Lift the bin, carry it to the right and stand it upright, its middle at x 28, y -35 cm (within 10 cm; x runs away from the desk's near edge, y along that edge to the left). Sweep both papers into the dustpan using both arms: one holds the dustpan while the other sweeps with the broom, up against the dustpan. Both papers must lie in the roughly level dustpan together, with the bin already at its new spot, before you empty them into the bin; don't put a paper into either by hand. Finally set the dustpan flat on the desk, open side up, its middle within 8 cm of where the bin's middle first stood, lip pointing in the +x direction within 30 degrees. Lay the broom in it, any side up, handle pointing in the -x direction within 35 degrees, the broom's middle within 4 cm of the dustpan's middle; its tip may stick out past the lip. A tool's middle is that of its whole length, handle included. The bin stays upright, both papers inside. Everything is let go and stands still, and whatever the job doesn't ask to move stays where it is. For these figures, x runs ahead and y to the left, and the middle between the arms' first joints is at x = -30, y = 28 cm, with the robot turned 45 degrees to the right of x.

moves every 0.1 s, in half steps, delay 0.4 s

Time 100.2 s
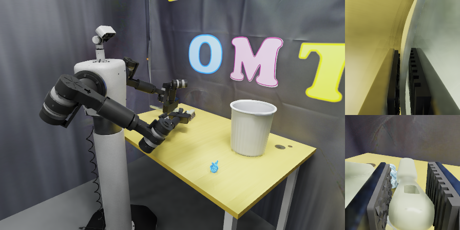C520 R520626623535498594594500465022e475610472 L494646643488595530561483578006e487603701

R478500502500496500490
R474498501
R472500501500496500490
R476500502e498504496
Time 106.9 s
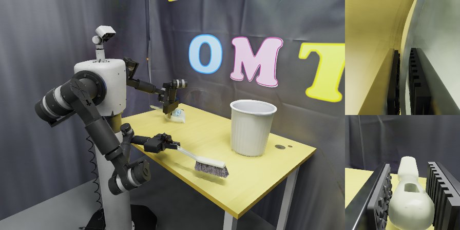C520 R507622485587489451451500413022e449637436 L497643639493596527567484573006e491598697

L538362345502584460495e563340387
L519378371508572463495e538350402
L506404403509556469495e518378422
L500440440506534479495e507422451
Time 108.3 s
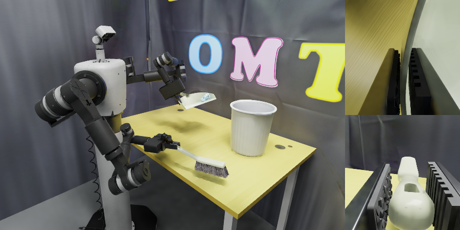C520 R507622485587489451451500413022e449637436 L513601586550587500586451485006e513551661

L522548423514520517495e501508436
L528554419516522516495e499510430
L533560414516524514495e496512422
L535564410513526513495e491512418
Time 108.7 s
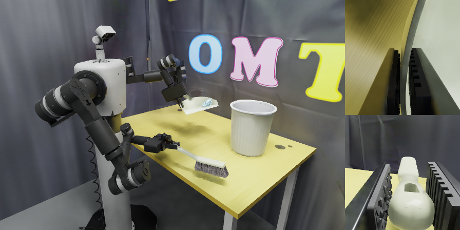C520 R507622485587489451451500413022e449637436 L517606575543590502587459471006e513552653

L539562413511526511495e488512421
L544560419511524509495e486514421
L544556425511524505495e482514421
L541550433508524503495e480512428
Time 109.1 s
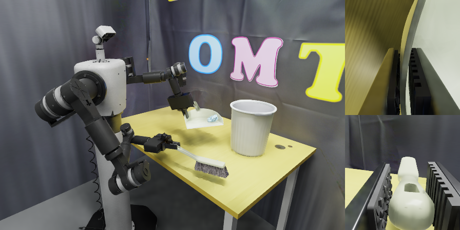C520 R507622485587489451451500413022e449637436 L524619557533594504583473451006e512554638

L540544442506520501495e479512436
L539534450506518499495e480510444
L532526458506514497495e481508452
L523518469504510498495e486506465
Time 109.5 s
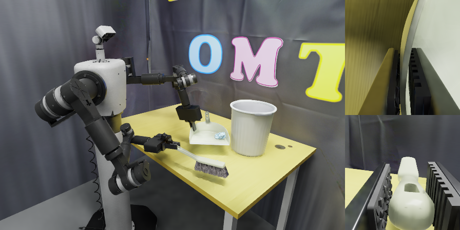C520 R507622485587489451451500413022e449637436 L534630541530595505572481433006e509557623

L512510483502506500495e492504483
L504504496e497502494
hold
hold
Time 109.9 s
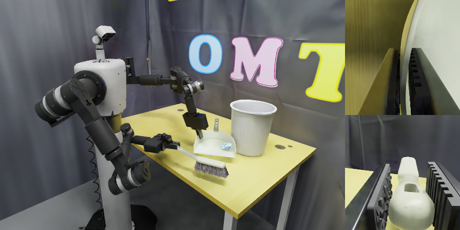C520 R507622485587489451451500413022e449637436 L541636532531595505564483425006e506558613

hold
hold
hold
hold
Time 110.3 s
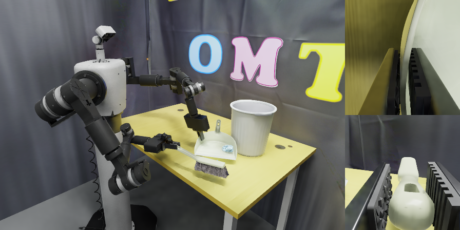C520 R507622485587489451451500413022e449637436 L542636532531595506563483424006e505559612

hold
hold
R502512504502500504490 L500512496500502498495
R507522509505500508490 L499522494502504498495
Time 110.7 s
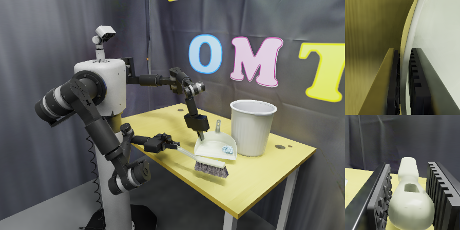C520 R507622485587489451451500413022e449637436 L542636532531595506563484424006e505559611

R507524509505500508490 L497526494
R505516508 L495518494502502500495
R503512514502500504490e517490512 L497518494
R504510524502498504490e522488520 L497522490
R509504527502496502490 L495524490
R506504519 L495518492
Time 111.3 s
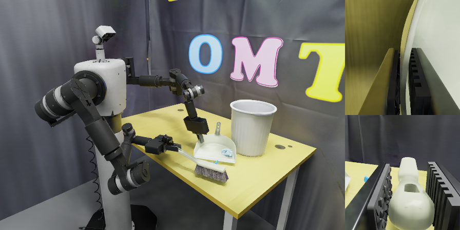C520 R508626486587493451451499413022e449638437 L541641530532594506562484423006e504561610

R504502520 L498508496
R505500526500498502490
R505500530500496500490e516490520
R504500522e520488514
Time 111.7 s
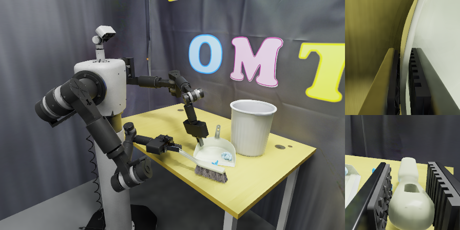C520 R509628490588496452452499412022e451637440 L541645529532594506562484423006e503563608

R506496523500496500490
R507498527
R507500527500496500490
R504500522
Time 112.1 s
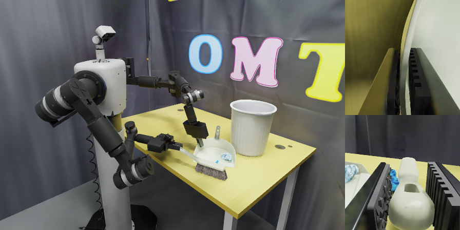C520 R511628495588496453453499412022e452636444 L541645529532594506562484423006e503563608

R504498522
R507498527500498500490
R507500527500496500490e514490521
R504500522e514490515
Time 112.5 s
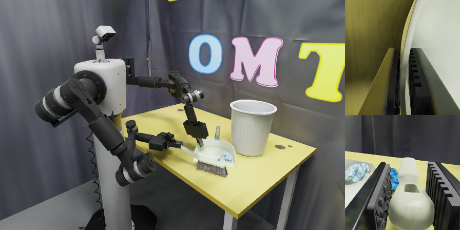C520 R512628500590497456455499410022e454635448 L541645528532594506562484423006e503564608

R506496523500496498490 Le502490500
R507498527 Le502488500
R507498527502498500490 L504498502
R504498524
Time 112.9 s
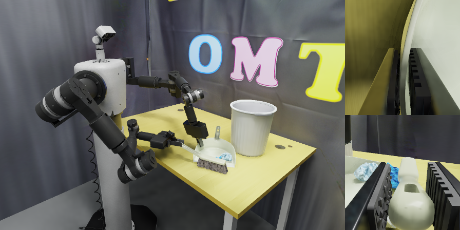C520 R513628506590497457457499410022e455635452 L541645528532594506562484423006e503563607

R504498522500498500490
R507498525500496500490
R509498527
R506500521500498500490
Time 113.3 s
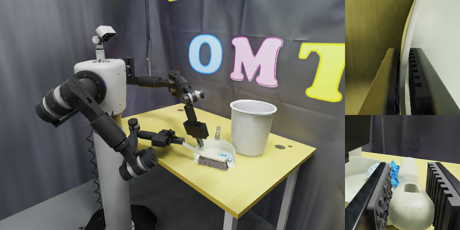C520 R514628511591496459459499409022e456634456 L541645529532594506562484423006e503562607

R500492502
R494486485
R494484477
R496484476
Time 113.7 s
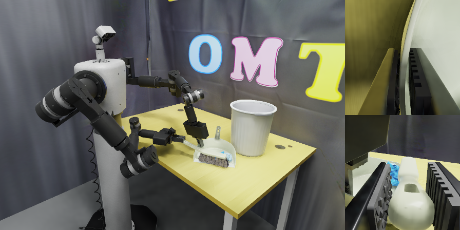C520 R516628516592496461461499408022e456633458 L541645529532594506562484423006e503562607

R499490486
R494478479 L501480508
R490460465 L499458514
R493442469 L486440524492498501495
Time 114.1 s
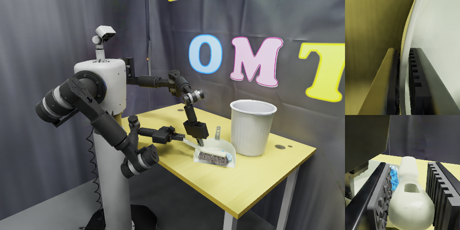C520 R515624513592497462462500408022e457633456 L541645528532594506562484423006e503562608

R496432478500500496490 L475432533486494503495
R499428492e540460500 L468428540484492504495
R502428498500498496490e545454509 L464428542484492502495
R502434502 L470438537486494501495
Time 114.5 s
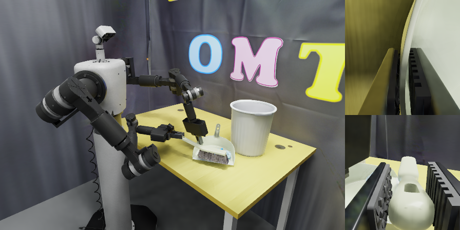C520 R513617508592497462462499408022e460630453 L538639531532595504562483423006e505558612

R502444502500500496490 L473444533486494503495
R500470502 L486470518492496503495
R500492502 L501490506e501486508
Le500490498
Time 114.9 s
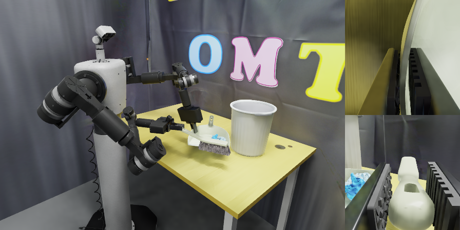C520 R513603505592494462462499408022e467624452 L531625539530595496567476429006e510551626

hold
hold
hold
L499474508502500498495e498480504
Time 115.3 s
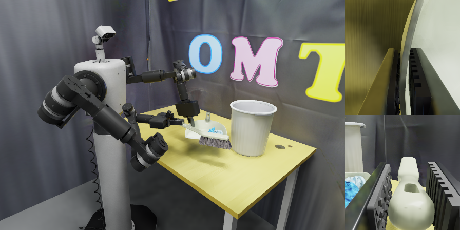C520 R513600506592493462462499408022e469621453 L529621541528596493568475431006e511548632

L497406530504500498495e494434519
L491334553506500495495e486386538
L479298565507502493495e475364547
L468310562505504491495e467372546
L472370543503502492495e472412535
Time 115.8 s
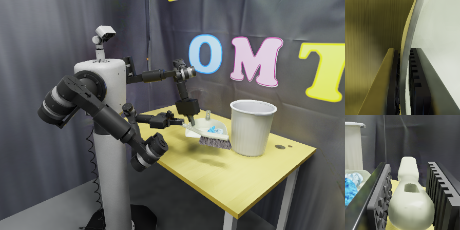C520 R513600506592493462462499408022e469621453 L528613544528596495568476431006e510541634

L490446517e487464513
L500488502
hold
hold
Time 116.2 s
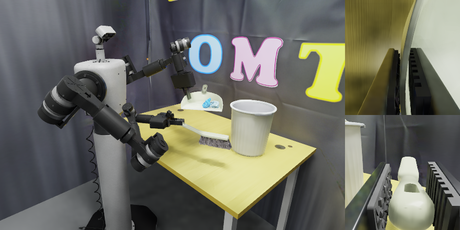C520 R513600506592493462462499408022e469621453 L522577556532595499566476429006e506521641

hold
L533498492496500496495e500502502
L626494479490498483495e502504504
L736484485488496463495e504508502
L800466523495496448495e504510502
L811448570506494443495e504512502
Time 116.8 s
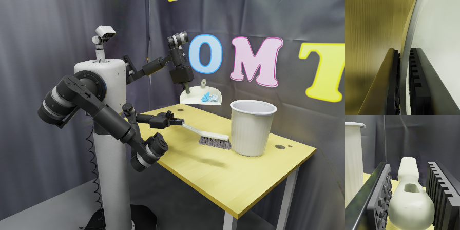C520 R513600506592493462462499408022e469621453 L524576555534594497565475428006e505518642

L762440597515494448495e504510500
L659456576513496468495e504508500
L560480536505496489495e502504500
L511498507
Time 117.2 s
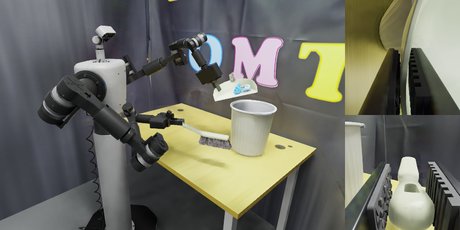C520 R513600506592493462462499408022e469621453 L582568559565576494551451429006e506519643

hold
hold
hold
hold
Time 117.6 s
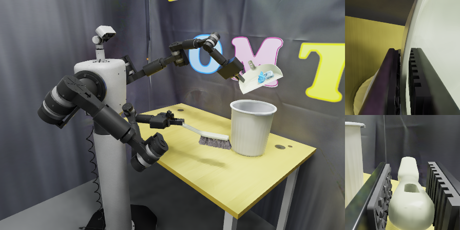C520 R513600506592493462462499408022e469621453 L604562569575566500546448428006e506520643

hold
hold
hold
L500496500508502495495
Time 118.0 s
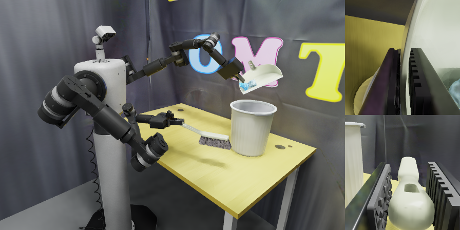C520 R513600506592493462462499408022e469621453 L604562569575566500546448428006e506521643

L500494502515502492495
L498492500525502489495
L500488500531502487495
L500486496533504487495
L498484496533504487495
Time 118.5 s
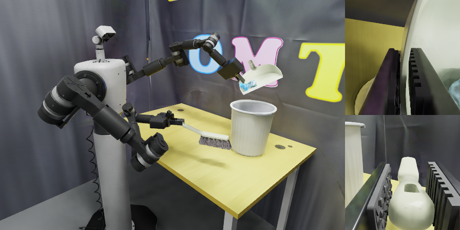C520 R513600506592493462462499408022e469621453 L604562570577564503545451425006e506520641

L497482494535502488495
L497482492535502488495
L497480486535502490495
L497478486537500492495
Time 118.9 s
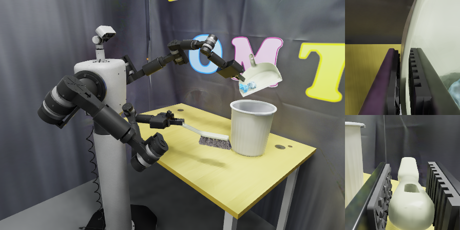C520 R513600506592493462462499408022e469621453 L604559570583554516539466414006e503517633

L496480484533500492495
L496482484531502493495
L496484482531500493495
L496486478531500493495
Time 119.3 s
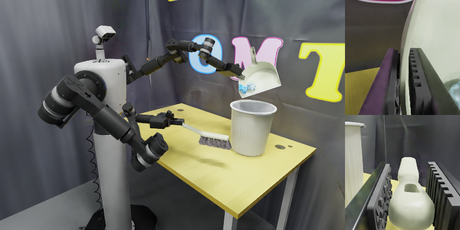C520 R513600506592493462462499408022e469621453 L603555569586542529537489408006e500516623

L495488474532502495495
L495488474532500495495
L496494484518500496495
L497502492
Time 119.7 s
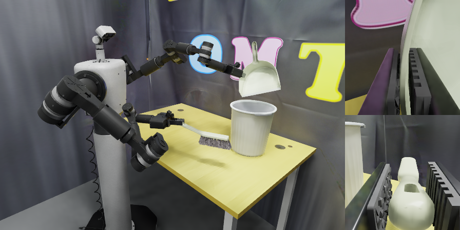C520 R513600506592493462462499408022e469621453 L603551566588529537536509407006e496518612

hold
hold
L485482512492496503495
L470466523483494508495
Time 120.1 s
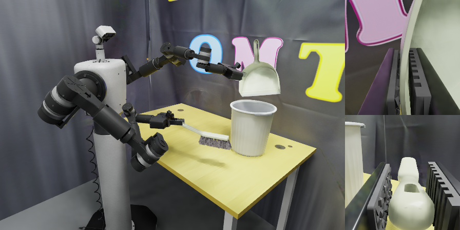C520 R513600506592493462462499408022e469621453 L602550562589521540536522409006e494520605

L461450530477492510495e503454550
L456442537473490511495e502452556
L454442537471490513495
L454440539471490513495
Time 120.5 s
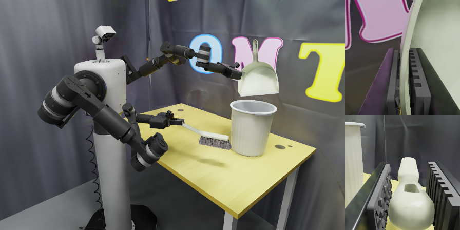C520 R513600506592493462462499408022e469621453 L599548564587526541538518409006e494517608

L454438539471490511495
L454438539471488511495
L454438539471488511495
L454440537471490511495
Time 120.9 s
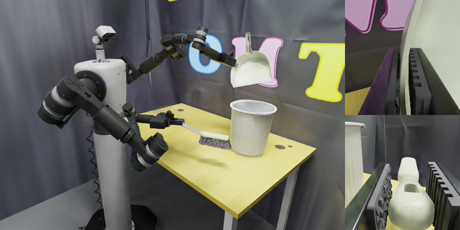C520 R513600506592493462462499408022e469621453 L589536572580543541544503410006e493507619

L459446534475492511495
L465454530479492508495
L482472518488496503495
L498490504
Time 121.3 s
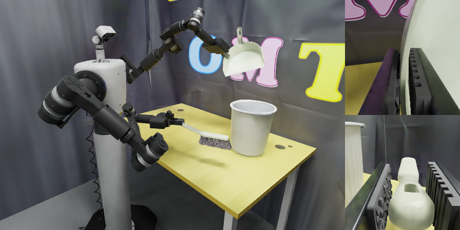C520 R513600506592493462462499408022e469621453 L578525580572559536552489415006e491499629

hold
hold
hold
L500504500500498502495e500500498
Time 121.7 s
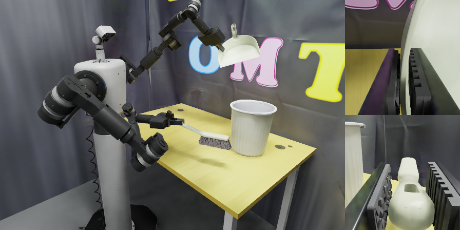C520 R513600506592493462462499408022e469621453 L574519584569565533555483418006e490495634

L500518500498496504495e501504494
L500536500496492504495e504506496
L498552502493486507495e505508491
L499568506491482511495e507512489
L497582508491478513495e509514487
L495594511491474513495e510518483
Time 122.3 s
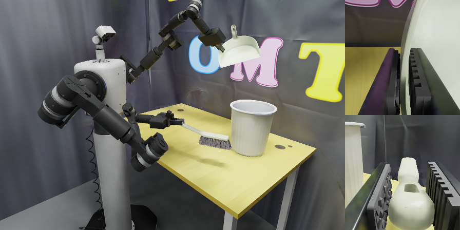C520 R513600506592493462462499408022e469621453 L574522584566567534559482421006e490496634

L494602515489468513495e512520483
L488612519488462515495e514524480
L486616524489458513495e514526478
L483618526489454513495e516530476
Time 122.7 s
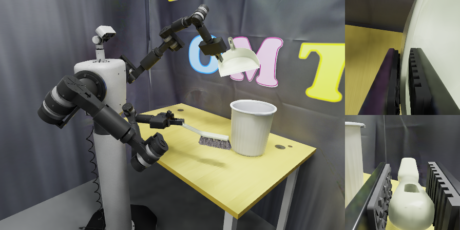C520 R513600506592493462462499408022e469621453 L573539586554575538572482433006e492498631

L477620529489448513495e516532476
L477620533491444511495e517536474
L477616533493440509495e518538476
L475612535495436507495e518540476
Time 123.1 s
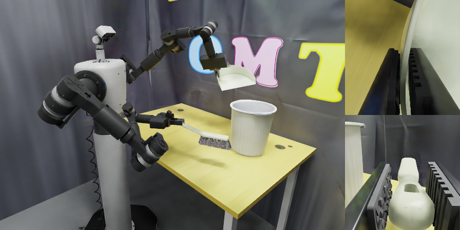C520 R513600506592493462462499408022e469621453 L569563590532584543591485462006e494504627

L476606537496434504495e516540478
L477602535496432502495e516542478
L483594534500430500495e516544480
L485588534502430498495e516546480
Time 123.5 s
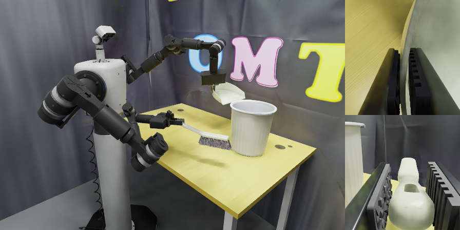C520 R513600506592493462462499408022e469621453 L563588596505589545599491508006e498511622

L491584533504430496495e516544484
L498574536506430495495e514544484
L502568534505434493495e513544487
L510560533505434491495e511538491
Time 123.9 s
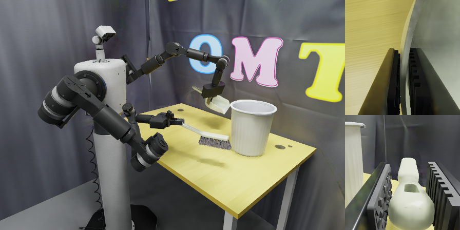C520 R513600506592493462462499408022e469621453 L560609602483591538581491558006e501520618

L513554531507436489495e511540491
L517548532507442489495e509536491
L519540528507446489495e509534493
L523534530507448489495e508534495
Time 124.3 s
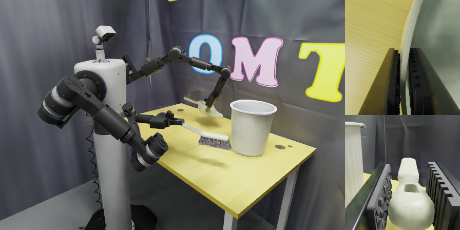C520 R513600506592493462462499408022e469621453 L560623607470591527540487591006e504529615

L523528528505456489495e508530495
L523524526507460489495e506526495
L522518520505466491495e506524497
L520516518503472494495e504522500
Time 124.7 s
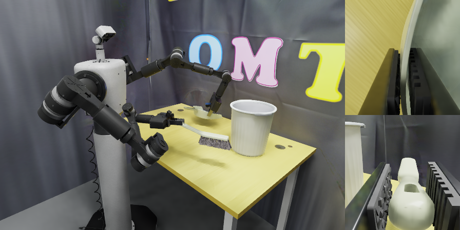C520 R513600506592493462462499408022e469621453 L564632613468593516496482598006e506536613

L516512514503478494495e502516498
L511508511502484496495e500508496
L507502507502492498495e500504498
L502502504e500500498
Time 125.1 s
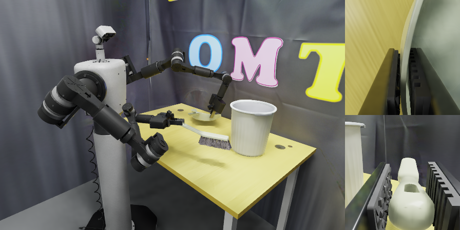C520 R513600506592493462462499408022e469621453 L569636617471595511469480593006e507541613

hold
hold
hold
hold
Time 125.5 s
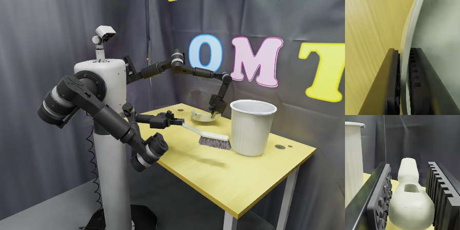C520 R513600506592493462462499408022e469621453 L570637618472596510462480590006e508544613

L500512500
L500524500500500502495
L498526500
L498528500500502504495
L498528500e510530523
L498530502500502504495e510526523
L498516500498500502527
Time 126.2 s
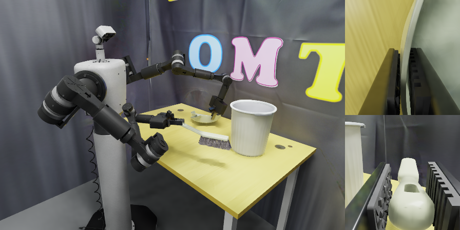C520 R513600506592493462462499408022e469621453 L570640618472595510463479590006e509547614

L500508502500500500527
L500500500500500500514
hold
hold
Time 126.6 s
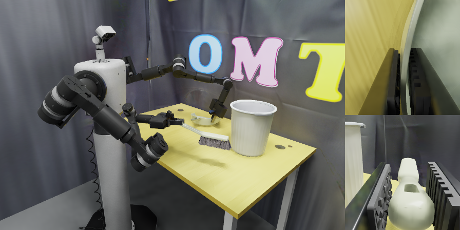C520 R513600506592493462462499408022e469621453 L570645618470595511464478591017e510551616

hold
L508480497
L515460494
L518436498
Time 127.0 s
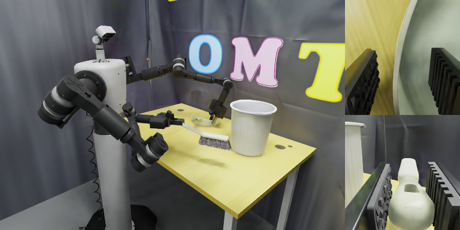C520 R513600506592493462462499408022e469621453 L570645618470595511464478591031e510552617

L514420501
L499406510500500500511
L484406518500500498511
L474400519500498498512
L468396519500498500509
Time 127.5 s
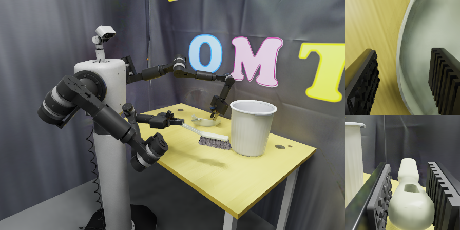C520 R513600506592493462462499408022e469621453 L572633617469594511464478591031e510547618

L470400519500500498511
L470402521500500498509e465400508
L468400521500500498512e464406518
L468400519498500498509
